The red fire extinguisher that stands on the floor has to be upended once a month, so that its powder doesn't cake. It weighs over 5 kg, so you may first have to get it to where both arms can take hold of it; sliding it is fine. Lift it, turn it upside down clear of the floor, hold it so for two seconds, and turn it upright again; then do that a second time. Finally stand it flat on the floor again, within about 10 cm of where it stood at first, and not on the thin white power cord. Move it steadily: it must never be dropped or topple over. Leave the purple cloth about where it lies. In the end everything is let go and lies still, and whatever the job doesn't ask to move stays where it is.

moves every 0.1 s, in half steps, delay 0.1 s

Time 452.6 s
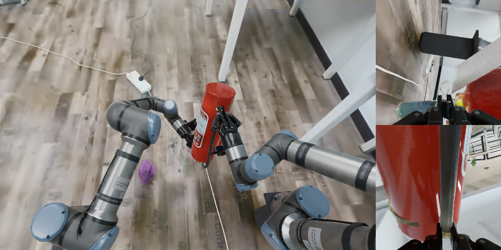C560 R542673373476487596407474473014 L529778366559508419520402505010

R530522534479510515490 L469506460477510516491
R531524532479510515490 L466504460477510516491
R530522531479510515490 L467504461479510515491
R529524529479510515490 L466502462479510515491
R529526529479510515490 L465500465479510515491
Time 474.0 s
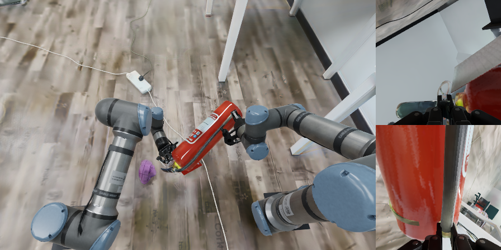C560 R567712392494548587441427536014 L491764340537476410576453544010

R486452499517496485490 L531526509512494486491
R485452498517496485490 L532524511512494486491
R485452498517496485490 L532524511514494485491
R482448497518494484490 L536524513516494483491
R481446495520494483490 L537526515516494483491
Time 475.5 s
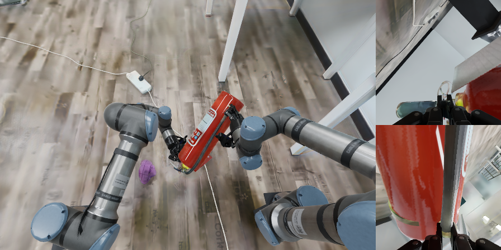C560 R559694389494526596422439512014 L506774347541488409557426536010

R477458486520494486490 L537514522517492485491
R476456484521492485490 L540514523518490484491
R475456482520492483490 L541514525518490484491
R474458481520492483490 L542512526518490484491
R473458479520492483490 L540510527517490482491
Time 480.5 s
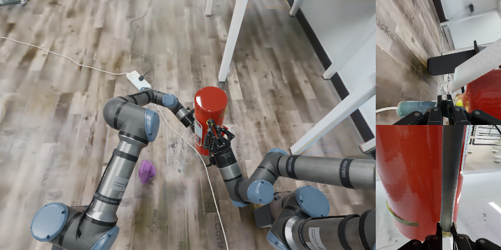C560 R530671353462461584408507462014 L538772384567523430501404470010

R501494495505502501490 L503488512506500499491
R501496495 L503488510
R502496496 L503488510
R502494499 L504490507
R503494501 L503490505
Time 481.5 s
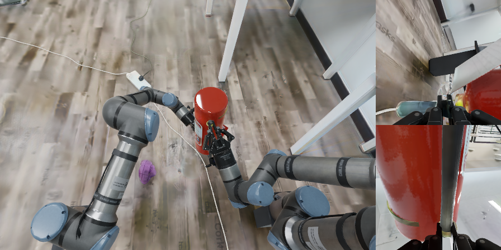C560 R530671353463459583407507463014 L538771385567524430501405469010

L503492505
L503492505
L503494505
L502494503
L502494503
L502494503
L502494503
L502494503
L502496503
L502496503
L502496503
L502496503
L502496503
L502496503
L502496503
L502496503
L501496502
L501496502
L501496502
L501496502
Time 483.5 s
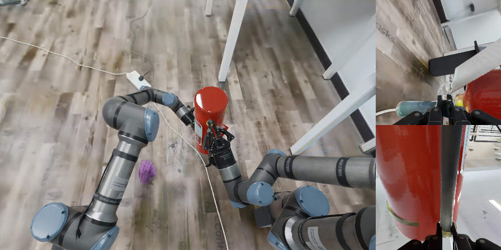C560 R530670353463458583407507463014 L538771386567524430501405468010

L501496502
L501496502
L501496502
L501496502
hold
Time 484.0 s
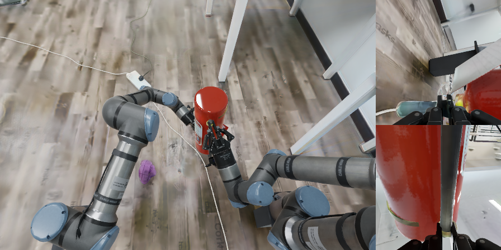C560 R530670353463458583407507463014 L538771386567524430501405468010

hold
hold
hold
hold
hold
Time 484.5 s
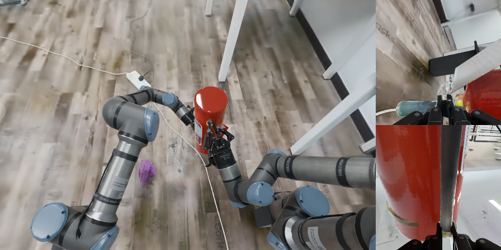C560 R530670353463458583407507463014 L538771386567524430501405468010

hold
hold
hold
hold
hold
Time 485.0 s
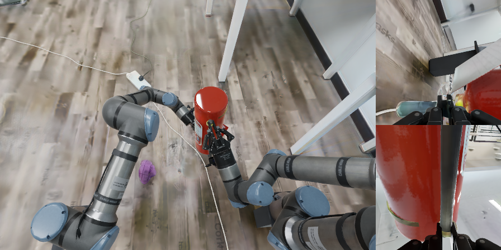C560 R530670353463458583407507463014 L538771386567524430501405468010

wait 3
R502500503 L502500499
R504498507498500501490 L501504497497500499491
R508498514494500501490 L498508489494500501491
R510498520490500503490 L497510483489500502491
R515498528484500505490 L494516475484500505491
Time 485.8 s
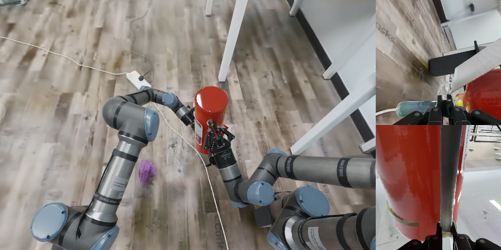C560 R530670354464459584407506463014 L538771385567523430501405469010

R516498535481500507490 L492516467481500507491
R519498540477500509490 L490518464477500509491
R521500543477500512490 L490520460476500510491
R522500545477502512490 L488520456474502511491
R517500536482502509490 L490518464480502510491
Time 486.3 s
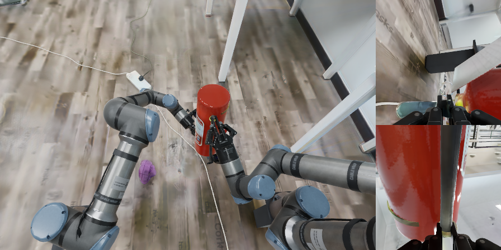C560 R533670359466467588407498463014 L536774380566519428505402479010

R519502535482502509490 L487516463480502510491
R519504535480504510490 L487514463481504511491
R523506538479504512490 L482514459479504512491
R524508539478504513490 L480516456478506513491
R526508543478506513490 L479516454476506514491
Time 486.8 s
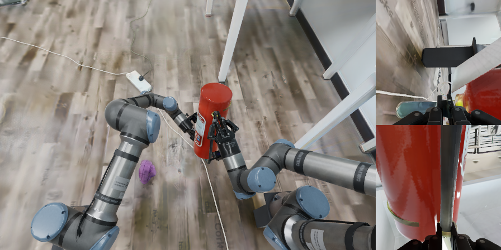C560 R536671364469475591407489465014 L534776375564515425510401489010

R520506533483504510490 L485512464481504511491
R521508531483506510490 L483510464481506511491
R521510531483506510490 L481508465481506511491
R524512532481508511490 L477508462479508512491
R526514536480508514490 L473508460478508513491
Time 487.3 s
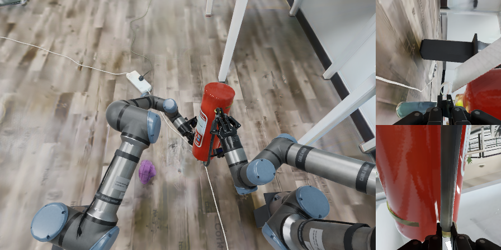C560 R540672370473482594407480469014 L531778370561511422516401498010

R526514536479508515490 L473508460478508513491
R526516536479510515490 L472506461479510515491
R528518535479510515490 L469506460477510516491
R528520535479510515490 L469504460477510516491
R528522535479510515490 L466504460477510516491
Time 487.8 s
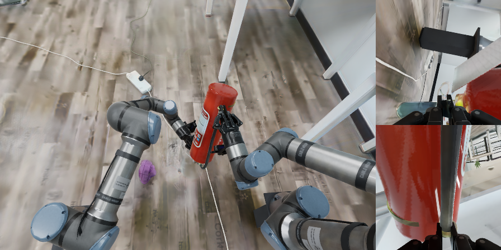C560 R544675375478491597408470476014 L527779364557507418523403508010

R527522533479510515490 L467502461477510516491
R526524531480510517490 L466500462477510516491
R526524531480510517490 L464500463478510518491
R528526530480510517490 L462498464478510518491
R528528530480510517490 L462496464478510518491
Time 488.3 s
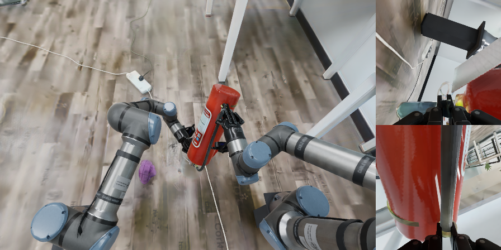C560 R548678379484500599409460485014 L522779359552502415532407517010

R526526528482510516490 L463496466480510517491
R525528527482510516490 L463494466479510515491
R525530527482510516490 L461492467479510515491
R524532525480510517490 L461492467478510518491
R526534524480510517490 L460490468478510518491
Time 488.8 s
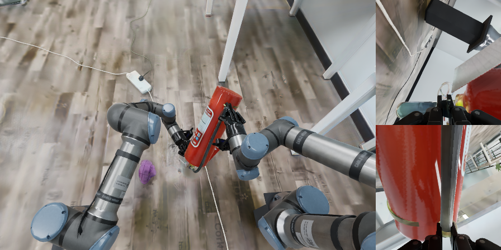C560 R553683383489509599413452494014 L517778354548498412541412524010

R523532523480508517490 L461490470478510518491
R523534523480508517490 L461488470478510518491
R521534523481508519490 L461486470478508518491
R522536522481508519490 L459486471478508518491
R521536520481508519490 L459484471478508518491
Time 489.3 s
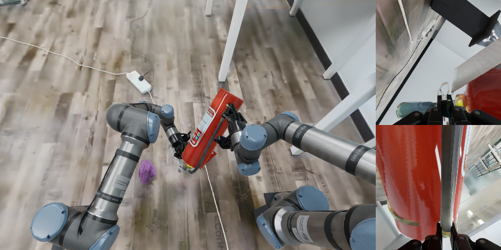C560 R557689386493519598417444505014 L511777350544492410550419531010

R521534520483508518490 L460482473480510517491
R520534521483508518490 L459478475480510517491
R519536519483508518490 L460476477480510517491
R519536519483508518490 L459476478481508519491
R519538519484506519490 L459474478481508519491
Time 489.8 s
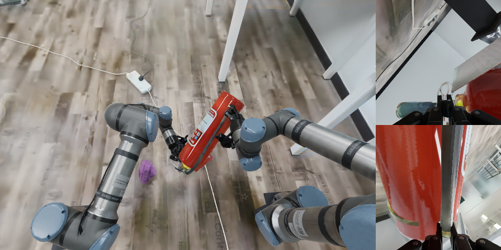C560 R560695389495528596423438514014 L505774346541487410558427537010

R518538517484506519490 L459474478481508519491
R514530515486504515490 L469478484483506515491
R513530513486506515490 L469478484483506515491
R512532512486506515490 L470476485483506515491
R513534513487506517490 L467474485483506518491
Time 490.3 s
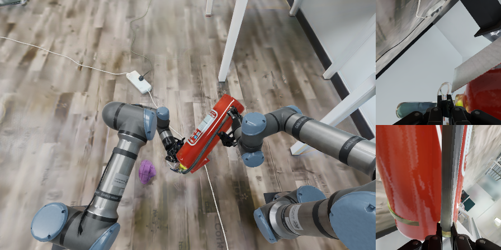C560 R563701391496536593429433522014 L500771344539483410565436540010

R513538513485506518490 L465472484483508518491
R514540512484506519490 L462470483481508519491
R511532510487504517490 L468474486485506514491
R509532511487504517490 L469472488486506515491
R508534509487504517490 L469470488484506517491
